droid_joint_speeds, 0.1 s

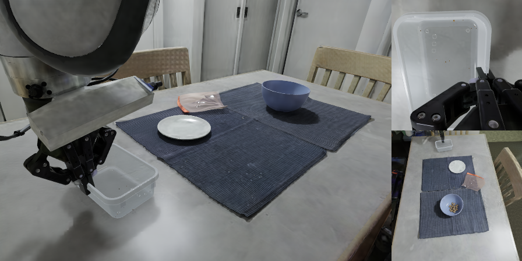R joints 33 47 8 -90 -16 133 39, 539 426 40, 3 -10 -99, -17 98 -11, 4. Camera 188 513 314, 66 -59 -46, -65 -76 5

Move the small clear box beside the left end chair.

[0.00, 0.01, 0.00, 0.01, 0.00, -0.01, 0.00, 1.00]
